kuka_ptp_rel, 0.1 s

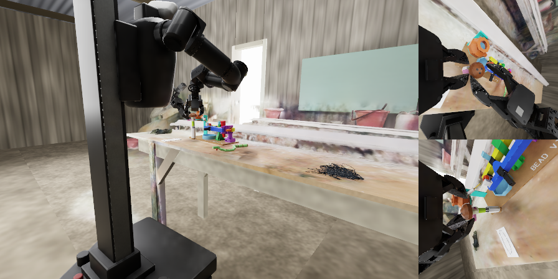R joints -61 -21 71 -105 87 -47 47, 458 138 164, 49 52 -70, -71 71 3, 69. L joints -25 55 -26 -111 19 40 -61, 453 175 142, 15 -68 -72, -97 -24 1, 30. Camera -577 -840 258, 76 62 -18, 63 -77 0

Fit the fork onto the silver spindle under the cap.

R: PTP_REL {A1 0.08, A2 -0.20, A3 -0.58, A4 0.16, A5 -0.70, A6 0.75, A7 -0.41}
R: GRIP(68.9)
L: GRIP(30.2)
